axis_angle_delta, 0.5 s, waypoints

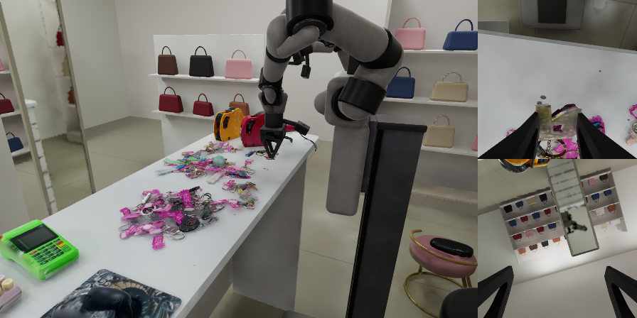R 276 -248 343, 93 1 -37, 10 95 30, 89. L 212 37 68, -1 1 -100, -3 100 1, 34. Camera -7 964 413, 32 -88 -36, -94 -34 0

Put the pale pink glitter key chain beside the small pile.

left position: -1.5 10.1 -2.0; rotation: -0.06 -0.09 -0.99 11.1; gripper: 2.8
